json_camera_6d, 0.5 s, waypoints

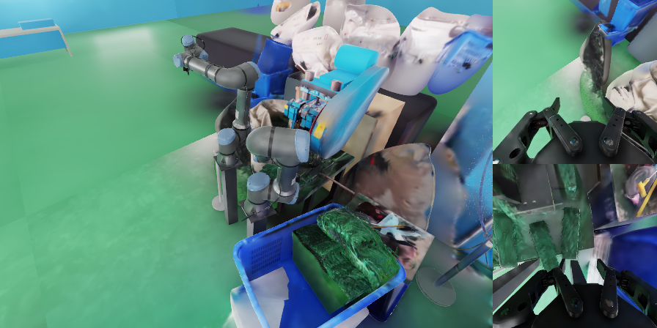R 283 116 1506, 16 76 62, 51 48 -72, 67. L -387 -676 1796, -6 35 94, 100 -3 7, 87. Camera 1151, 0 -75 -66
{"right": {"position": [0.283, 0.116, 1.506], "rotation": [0.848, -0.429, 0.311, 0.506, 0.480, -0.716], "gripper": 0.067}, "left": {"position": [-0.387, -0.676, 1.796], "rotation": [-0.054, -0.938, 0.342, 0.997, -0.031, 0.075], "gripper": 0.087}}

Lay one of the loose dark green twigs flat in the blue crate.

{"right": {"position": [0.325, 0.115, 1.564], "rotation": [0.880, -0.437, 0.188, 0.439, 0.594, -0.674], "gripper": 0.067}, "left": {"position": [-0.387, -0.676, 1.796], "rotation": [-0.056, -0.938, 0.342, 0.997, -0.032, 0.075], "gripper": 0.087}}
